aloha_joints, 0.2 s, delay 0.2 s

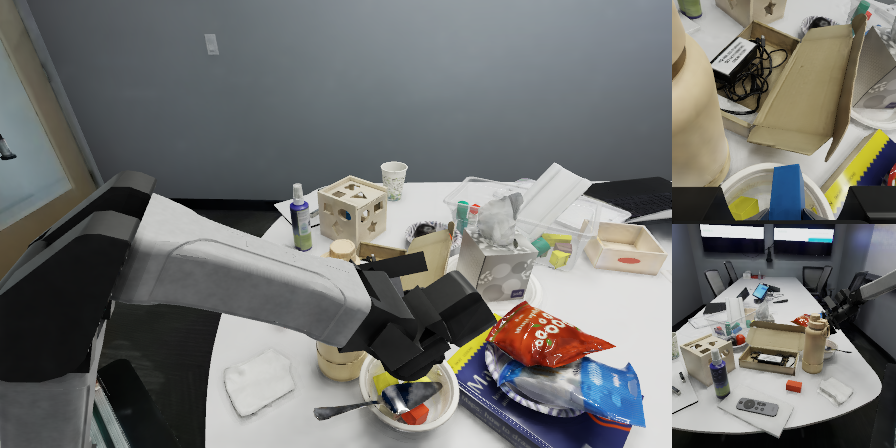R joints -30 113 80 -26 -45 -68, 444 -150 121, 66 44 -61, 68 -70 23, 28. Camera 123 -333 569, 59 62 -52, 70 -71 -4
[-0.523, 1.979, 1.392, -0.457, -0.792, -1.183, 0.37]

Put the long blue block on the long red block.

[-0.527, 1.934, 1.348, -0.436, -0.786, -1.165, 0.29]
